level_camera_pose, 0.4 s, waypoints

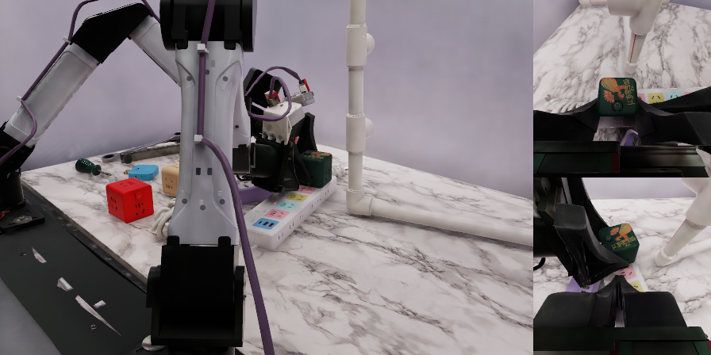R 52 321 850, 69 29 66, 69 1 -72, 0. L 95 313 891, 82 33 -47, -50 -1 -87, 58. Camera 369, 0 34 94, 100 0 0
R513580462569529566569501428000 L524578473582533453450499413058

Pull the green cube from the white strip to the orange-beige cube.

R512587459567536565571494429000 L524570474584527452449507414017
